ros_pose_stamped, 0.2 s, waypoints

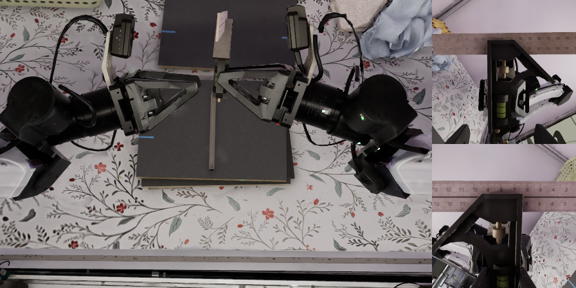R 284 -9 237, 27 95 14, 54 -3 -84, 27. L 272 44 232, 25 -96 13, -53 -2 85, 58. Camera -7 -1 875, 30 1 -95, 1 -100 -1
right_pose: {position: {x: 0.2839, y: -0.0085, z: 0.2372}, orientation: {x: -0.650, y: -0.089, z: -0.306, w: 0.689}}
right_gripper: {position: 0.0274}
left_pose: {position: {x: 0.2718, y: 0.0437, z: 0.2320}, orientation: {x: 0.653, y: -0.095, z: 0.293, w: 0.692}}
left_gripper: {position: 0.0582}

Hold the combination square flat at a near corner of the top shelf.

right_pose: {position: {x: 0.2698, y: 0.0013, z: 0.2392}, orientation: {x: -0.648, y: -0.103, z: -0.291, w: 0.696}}
right_gripper: {position: 0.0006}
left_pose: {position: {x: 0.2600, y: 0.0355, z: 0.2300}, orientation: {x: 0.657, y: -0.106, z: 0.277, w: 0.693}}
left_gripper: {position: 0.0585}
